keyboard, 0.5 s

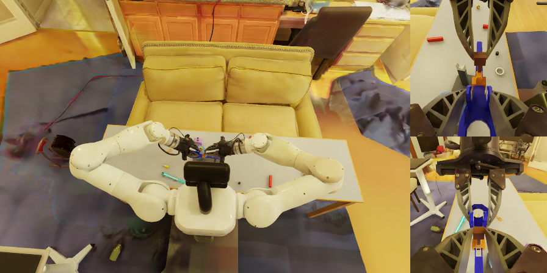R 13 1039 482, -89 45 7, 7 -1 100, 13. L -43 1063 486, 71 71 -6, -8 0 -100, 26. Camera 1500, 0 87 49, 100 0 0

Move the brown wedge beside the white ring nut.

R> d1 f12 w1 x13 L> x26
